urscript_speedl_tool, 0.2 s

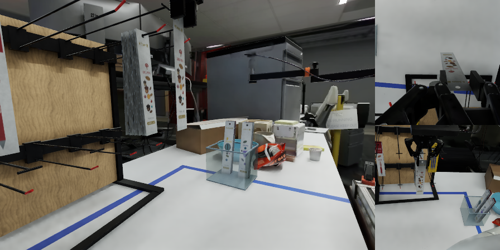R -2 -130 311, 1 100 -2, -46 -1 -89, 33. Camera 267, 0 13 99, 100 2 0

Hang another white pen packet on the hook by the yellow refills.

speedl(in_tool([-0.002, 0.001, 0.002, 0.00, 0.00, 0.00]), a=5)
rq_move(254)
